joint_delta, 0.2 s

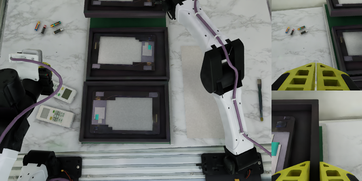R joints 23 145 132 -31 16 17, 632 -103 109, 75 0 -66, -3 -100 -3, 11. L joints -3 44 39 -26 0 2, 286 277 220, 86 -9 -50, -12 -99 -3, 0. Camera -1 -2 856, 30 2 -95, -2 -100 -3

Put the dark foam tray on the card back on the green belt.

R501502464533505496489
